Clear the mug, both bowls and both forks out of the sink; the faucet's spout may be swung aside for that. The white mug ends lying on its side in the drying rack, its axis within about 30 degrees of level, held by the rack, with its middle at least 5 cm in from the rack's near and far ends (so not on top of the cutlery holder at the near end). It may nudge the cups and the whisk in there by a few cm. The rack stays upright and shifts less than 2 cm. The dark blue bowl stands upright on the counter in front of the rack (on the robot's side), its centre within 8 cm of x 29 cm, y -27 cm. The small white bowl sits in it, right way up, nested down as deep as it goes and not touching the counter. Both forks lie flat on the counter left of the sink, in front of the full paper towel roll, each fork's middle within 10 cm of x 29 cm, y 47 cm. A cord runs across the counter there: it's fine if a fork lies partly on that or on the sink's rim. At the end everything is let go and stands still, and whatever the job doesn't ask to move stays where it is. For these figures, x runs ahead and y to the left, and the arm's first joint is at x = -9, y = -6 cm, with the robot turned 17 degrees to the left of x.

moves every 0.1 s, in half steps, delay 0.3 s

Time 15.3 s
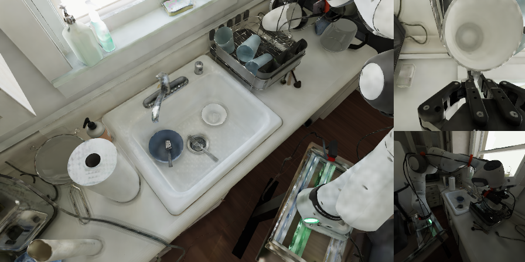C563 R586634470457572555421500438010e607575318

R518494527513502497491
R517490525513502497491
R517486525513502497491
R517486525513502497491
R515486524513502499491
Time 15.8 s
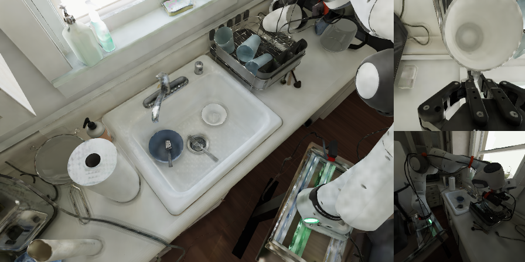C563 R587636471458572555421501439010e606576319

R514488520511502498491
R509492514506502499491
R504494509
R499496506
R497496503
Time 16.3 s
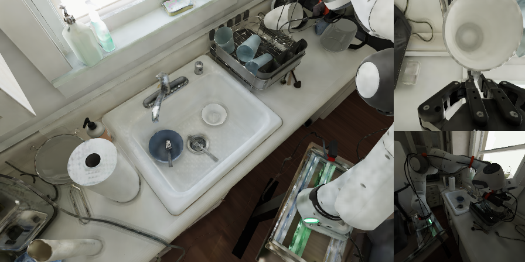C563 R589635474459569559420505440010e606576319

R497498503
hold
hold
hold
hold
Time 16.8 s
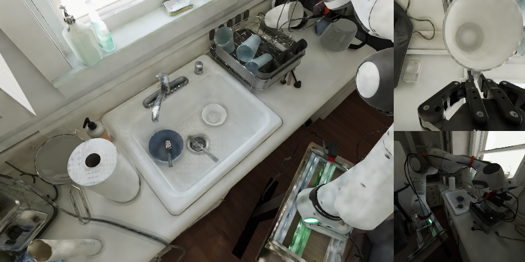C563 R589634474459569560420505440010e606576320

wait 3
R500524508501500502491
R500550516505502505491
R497574528509502506491
R497590536511502507491
R490590543504500509491
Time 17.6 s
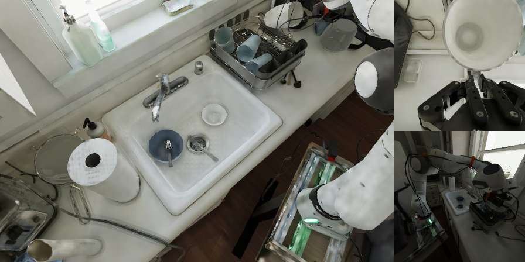C563 R589636476458568560420504440010e606577322

R482582549498496510491
R471562561491494512491
R461548569488492516491
R455542576486492517491
R455542578483492519491
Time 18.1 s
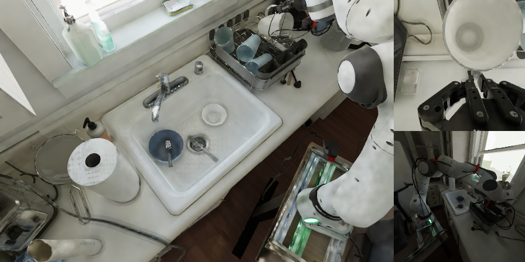C563 R587652482454564561420499441010e603584331

R465530560487494513491
R478518540492496508491
R487504521497498505491
R489492510
R503486486495500503491
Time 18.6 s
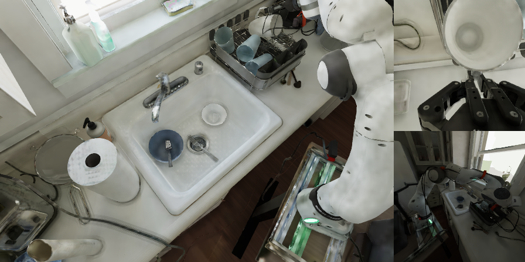C563 R581660493446564554423488438010e602594342

R516488469
R530492454494498501491
R537494439494498499491
R542498426492498498491
R544500418493496496491
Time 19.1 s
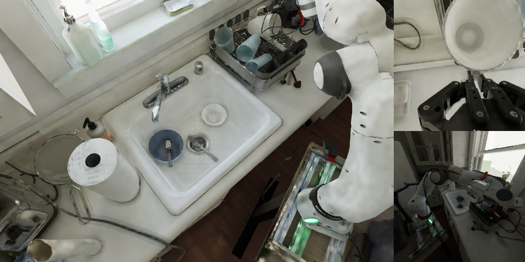C563 R582660495446564555423487438010e602596344

R546508412491494494491
R547516408491494494491
R544526410491494494491
R539532413491494494491
R534536418490494491491
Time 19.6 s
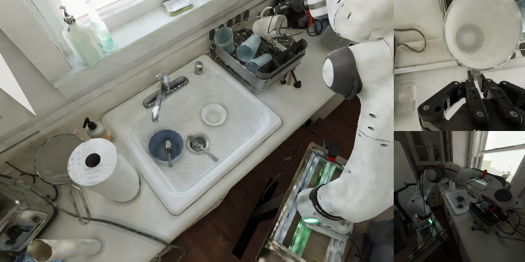C563 R589658489446564554422486439010e605591340

R525536428492494492491
R522536433492494492491
R519536437492494492491
R519536439492494492491
R520536441492494492491
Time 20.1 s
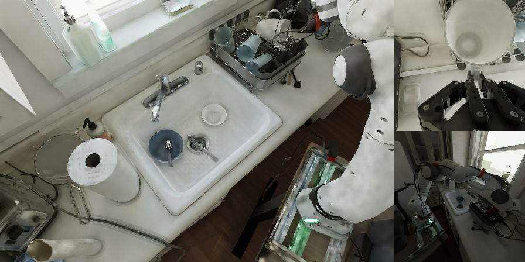C563 R594658483446565554422486439010e607587336

R520536441492494492491
R520536441492494492491
R517534445492494492491
R514532448493494494491
R512532451493494494491
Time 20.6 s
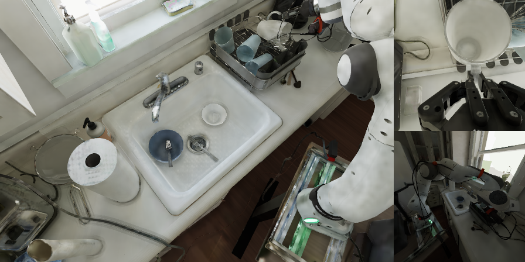C563 R596659480447566553422486439010e607585334

R509530455493496494491
R508530457493496494491
R508528457493496494491
R505528460493496494491
R504524468495496497491
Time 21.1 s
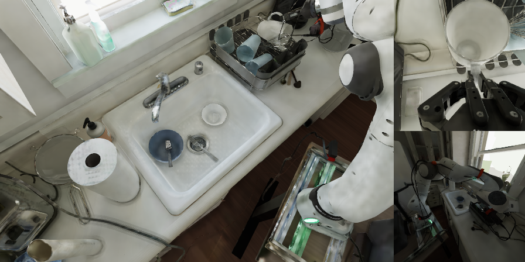C563 R597660479447567552422486439010e608584333

R499520477
R499516487
R497514495
R496512499
R495510503
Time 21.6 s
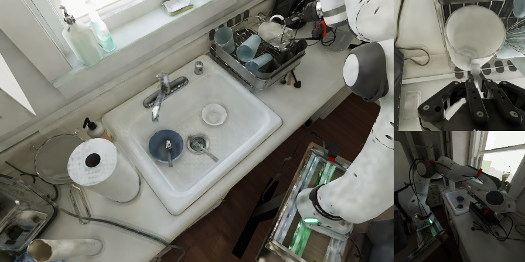C563 R598662474447569550423487437010e608583331

R495510503
R495510503
R495510503
R495510503
R495510503
R497510503
R497510503
R495510503
R497510503498500500525
R497510503498500500525
R497510505498500500524
R501496513502502500515
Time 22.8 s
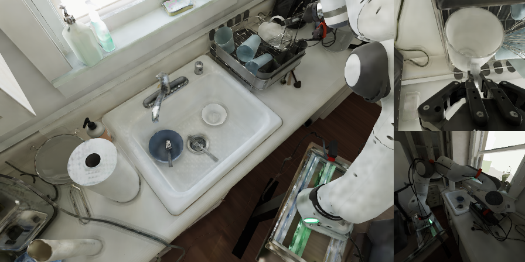C563 R598662473447569550423486437011e608582331

R504482517504504501505
R506476518506504501500
R506476518504504501500
R507482514
R506490510
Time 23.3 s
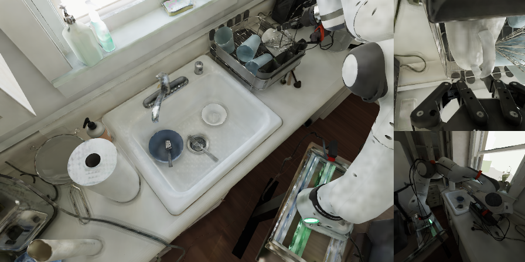C563 R596665472447570547424485436035e608583331

R505498505
hold
hold
R496456499505500495500
R494410499511498488500
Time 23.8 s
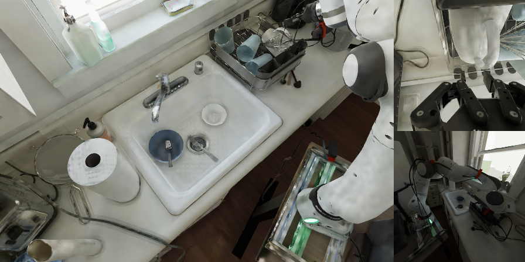C563 R598663474447569549423486437035e608582331

R483372484514496483500
R473348467515496479500
R459366441506504483500
R449396420495512486500
R445442403488516489500
